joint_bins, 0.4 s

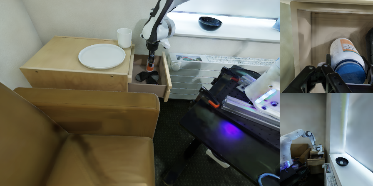R joints 7 61 -9 -98 16 157 -59, 620 -28 -68, -1 -1 -100, -71 71 0, 52. Camera 103 627 484, 46 -51 -72, -70 -72 6

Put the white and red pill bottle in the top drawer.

129 128 127 129 129 127 128 35
